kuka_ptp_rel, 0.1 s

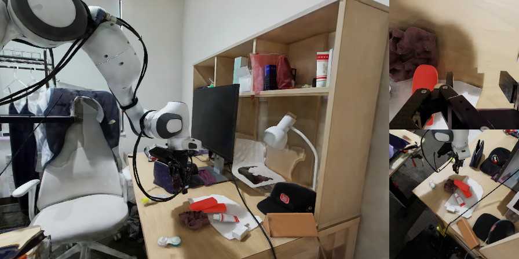R joints 3 26 10 -115 -9 143 16, 599 123 80, 3 -2 -100, -7 100 -3, 61. Camera 240 -503 426, 55 82 -14, 83 -56 2

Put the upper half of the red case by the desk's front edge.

PTP_REL {A1 -0.51, A2 0.92, A3 -0.32, A4 1.68, A5 0.12, A6 -0.76, A7 -0.34}
GRIP(63.9)
